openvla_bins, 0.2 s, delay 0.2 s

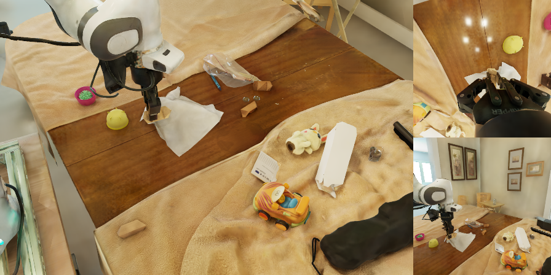R -141 -63 1033, -1 69 72, -32 -68 65, 22. Camera 777, 0 -69 -72

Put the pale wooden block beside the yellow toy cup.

123 138 137 127 130 130 1
